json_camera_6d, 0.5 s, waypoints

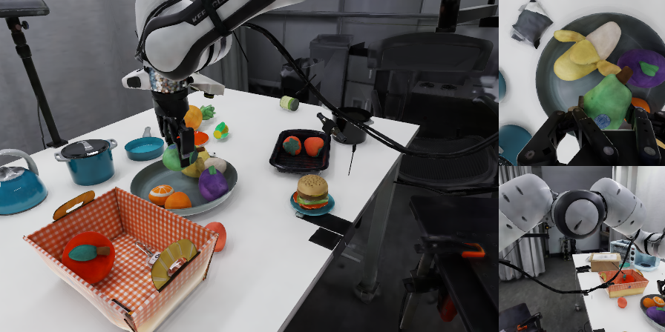R -162 -18 788, 2 86 51, 58 40 -70, 56. Camera 458, -3 -87 -49
{"arm": {"position": [-0.162, -0.018, 0.788], "rotation": [0.811, -0.308, 0.497, 0.584, 0.402, -0.705], "gripper": 0.056}}

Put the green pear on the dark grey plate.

{"arm": {"position": [-0.178, 0.007, 0.814], "rotation": [0.799, -0.303, 0.519, 0.602, 0.404, -0.689], "gripper": 0.016}}
